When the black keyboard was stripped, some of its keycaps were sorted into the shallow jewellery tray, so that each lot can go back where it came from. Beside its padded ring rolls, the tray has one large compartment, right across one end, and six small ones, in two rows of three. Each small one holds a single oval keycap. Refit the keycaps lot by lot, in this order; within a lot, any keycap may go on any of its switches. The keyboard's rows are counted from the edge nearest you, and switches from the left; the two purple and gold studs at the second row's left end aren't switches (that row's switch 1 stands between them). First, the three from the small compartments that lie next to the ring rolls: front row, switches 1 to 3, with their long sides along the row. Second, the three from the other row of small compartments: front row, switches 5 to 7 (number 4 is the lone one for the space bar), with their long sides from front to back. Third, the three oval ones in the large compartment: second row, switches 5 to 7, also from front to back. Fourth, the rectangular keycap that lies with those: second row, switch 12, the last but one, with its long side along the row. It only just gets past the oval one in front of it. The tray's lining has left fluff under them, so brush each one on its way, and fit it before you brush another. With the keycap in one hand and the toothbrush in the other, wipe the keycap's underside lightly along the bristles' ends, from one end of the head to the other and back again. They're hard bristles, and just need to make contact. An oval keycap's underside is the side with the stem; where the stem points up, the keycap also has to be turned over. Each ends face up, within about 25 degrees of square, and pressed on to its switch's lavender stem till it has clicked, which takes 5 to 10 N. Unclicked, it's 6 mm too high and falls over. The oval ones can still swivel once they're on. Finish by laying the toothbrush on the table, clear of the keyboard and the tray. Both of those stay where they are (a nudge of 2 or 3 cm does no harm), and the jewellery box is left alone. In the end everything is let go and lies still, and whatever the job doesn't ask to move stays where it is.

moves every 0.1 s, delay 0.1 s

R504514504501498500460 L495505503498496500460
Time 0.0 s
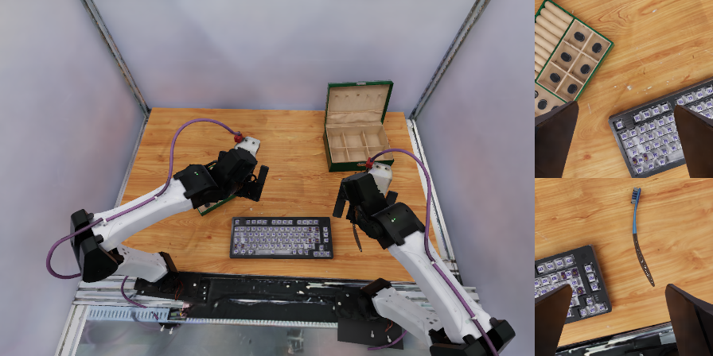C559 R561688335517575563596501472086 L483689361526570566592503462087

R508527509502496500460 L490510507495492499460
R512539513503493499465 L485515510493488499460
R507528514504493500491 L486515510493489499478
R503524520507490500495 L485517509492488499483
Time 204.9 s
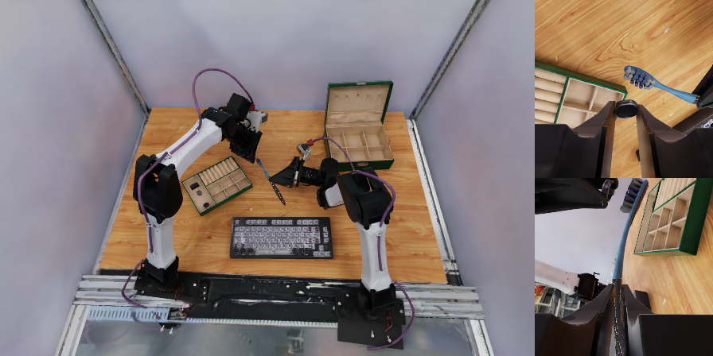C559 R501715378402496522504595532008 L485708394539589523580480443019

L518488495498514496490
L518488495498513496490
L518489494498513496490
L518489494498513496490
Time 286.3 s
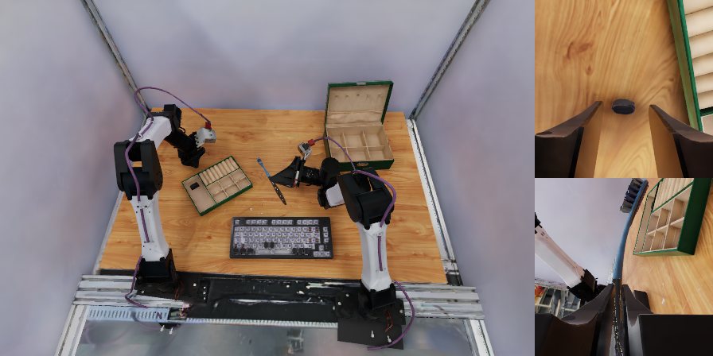C559 R502715379403497522504595532008 L429736410544589508528495404042

L503492502
L503492502
L503492502
L502492502
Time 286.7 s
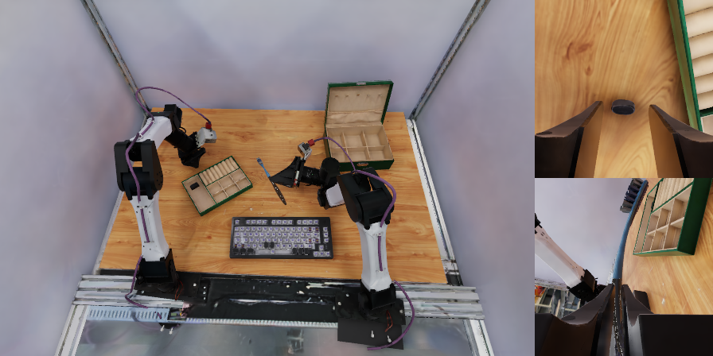C559 R502715379403497522504595532008 L430736410544590508527495404042

L501492502
L500494502
L500497501
hold
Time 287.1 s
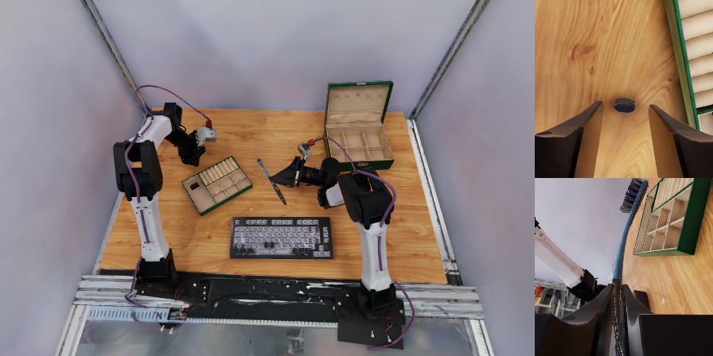C559 R502715379403497522504595532008 L430733410543590510527497404042

L500503500
L499503500
L500503500
L500503499
L500503499
L500503499
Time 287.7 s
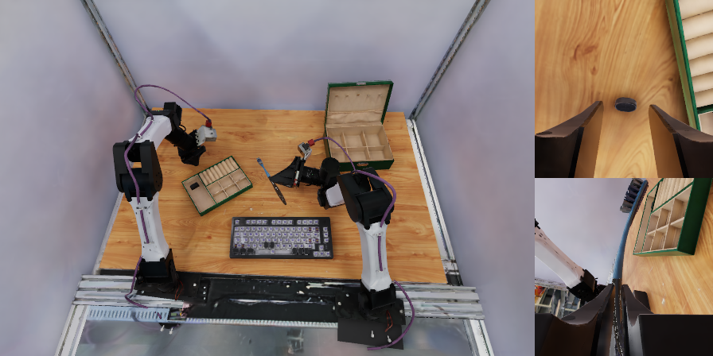C559 R502715379403497522504595532008 L430733410543590510527498404042

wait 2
L498502499500502494500
L496502499502505489500
L497502498503507483500
L495502498503509479500
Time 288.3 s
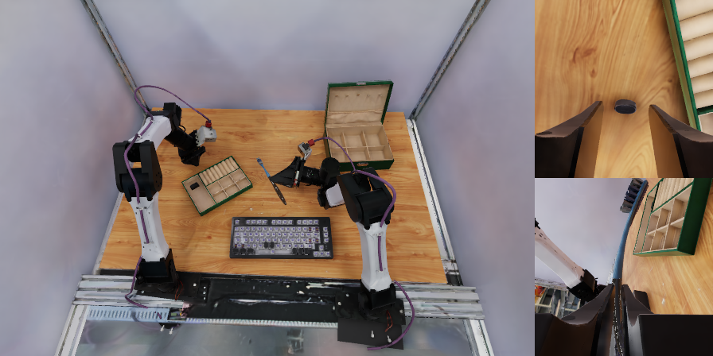C559 R502715379403497522504595532008 L430733410546588510524498403042

L496505498502508480500
L500510497501507482500
L505511496499506486500
L507512497499504490500
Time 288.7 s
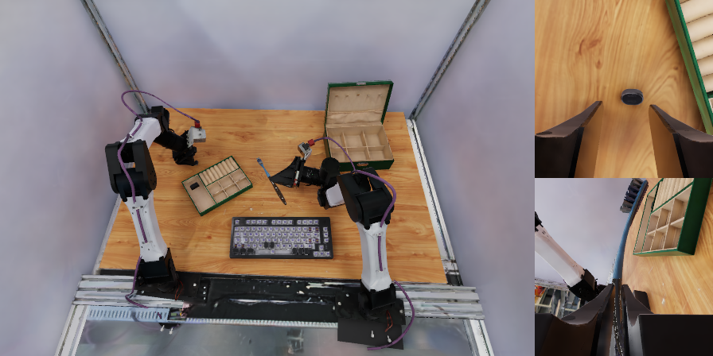C559 R502715379403497522504595532008 L427733411558581512519500402042

L506512496498503492500
L504513496497501494500
L503513495496501494500
L502513495496500494500
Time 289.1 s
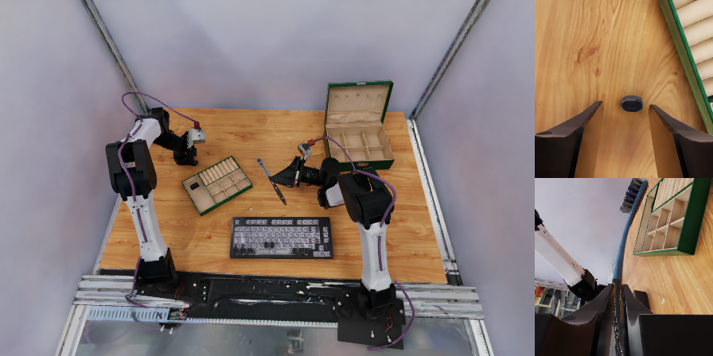C559 R502715379403497522504595532008 L428734411561578511516501401042

L502512495496500495500
L502511495497500495500
L502510496497500495500
L502510496497500495500
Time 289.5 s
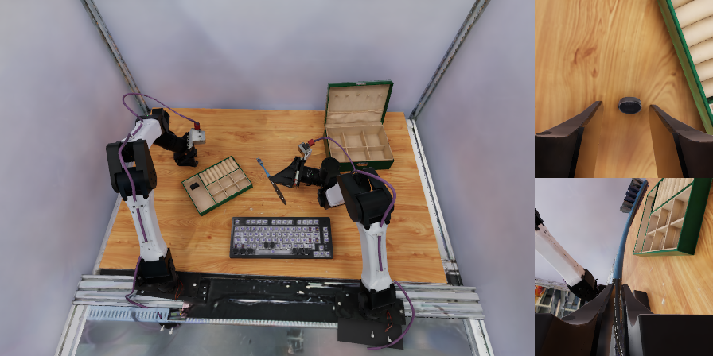C559 R502715379403497522504595532008 L429735411562578510516500401042

L501508498497500496500
L500506498498500497500
hold
hold
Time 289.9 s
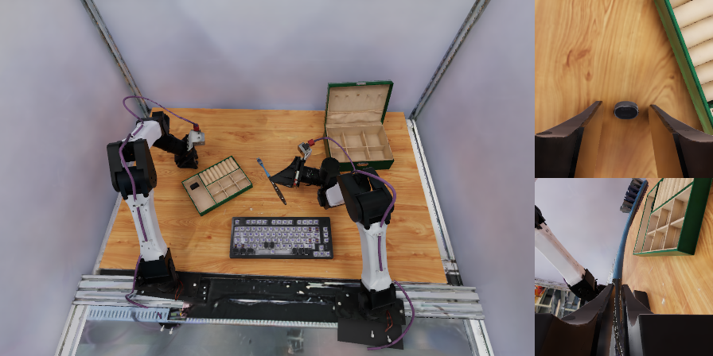C559 R502715379403497522504595532008 L429737410565576509516498401042

hold
hold
L499500500500500500460
L499500500500500500460
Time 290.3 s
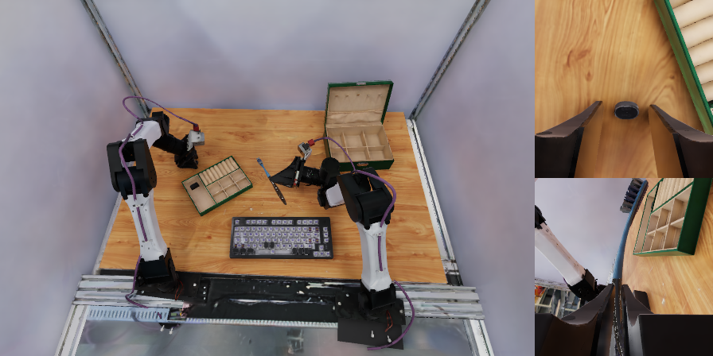C559 R502715379403497522504595532008 L429737410565575509516498401035

L499500500500500501473
L499500500499500501482
L499500500499500501482
L499500500499500501482
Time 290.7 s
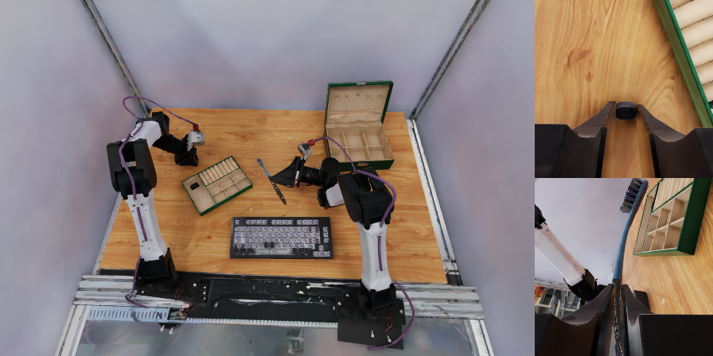C559 R502715379403497522504595532008 L429737410565575509516498401019

hold
hold
L499484500
L499469500
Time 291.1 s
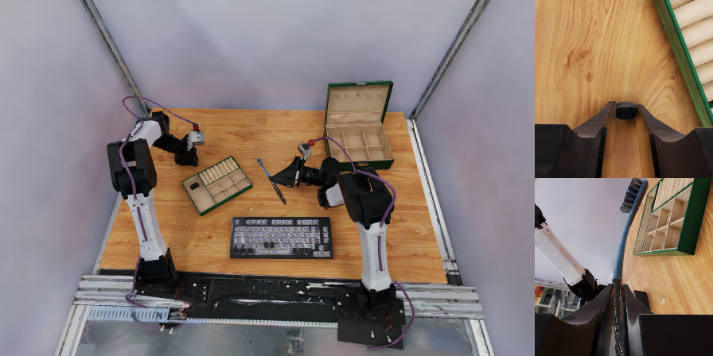C559 R502715379403497522504595532008 L429737410565575508516497401019

L505454499500498501490
L511446497499497502490
L525452490497494502490
L537455487496491504490
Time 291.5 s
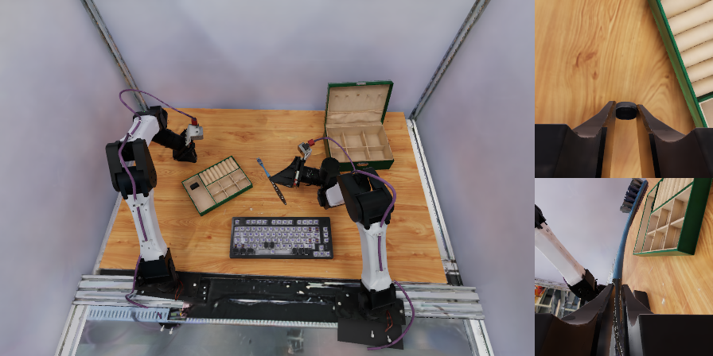C559 R502715379403497522504595532008 L430730410565575507518494402019

L546459486496490504490
L549467485496488505490
L546474488496486505490
L541478491496484505490
